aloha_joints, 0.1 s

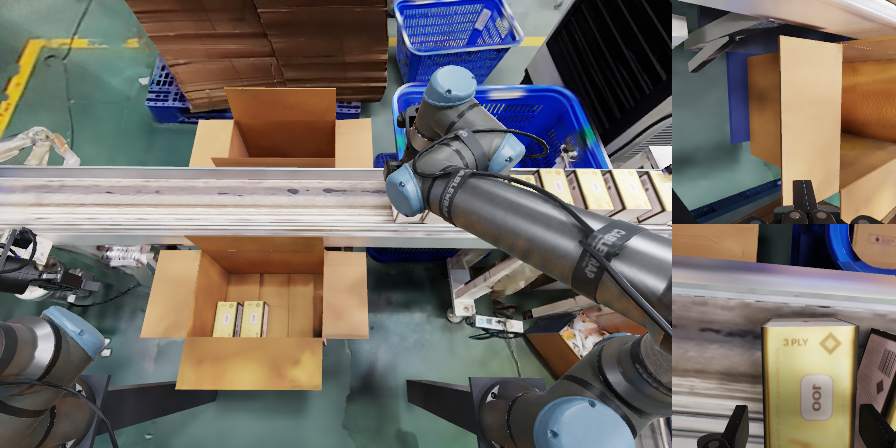R joints -56 -105 -109 -56 92 28, 515 -279 101, 1 1 -100, 10 -99 -1, 75. L joints -33 -89 -145 -73 70 64, 271 478 29, 0 -67 -74, 0 -74 67, 0. Camera 99 -99 802, 40 0 -92, 1 -100 0
[-0.573, -1.545, -2.538, -1.272, 1.225, 1.116, 0.00, -0.971, -1.838, -1.905, -0.974, 1.599, 0.492, 0.85]

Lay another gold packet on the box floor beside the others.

[-0.573, -1.545, -2.538, -1.272, 1.225, 1.116, 0.00, -0.982, -1.850, -1.907, -0.963, 1.599, 0.482, 0.85]
